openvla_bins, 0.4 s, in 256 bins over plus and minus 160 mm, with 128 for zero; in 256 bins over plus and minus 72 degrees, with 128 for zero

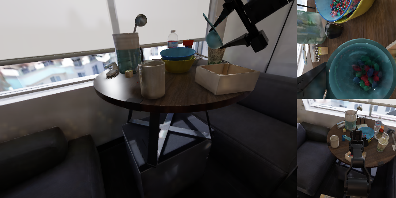R 220 -197 380, -52 27 81, 60 79 12, 55. Camera 175, -6 -88 -47

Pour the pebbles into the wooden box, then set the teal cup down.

139 129 121 123 131 144 127
